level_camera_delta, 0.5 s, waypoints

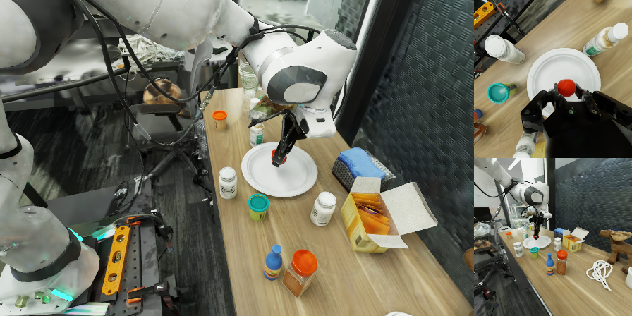R 119 493 511, -20 97 12, 48 -1 88, 40. Camera 549, 0 69 72, 100 0 0

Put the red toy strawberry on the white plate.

R500501499500500501460
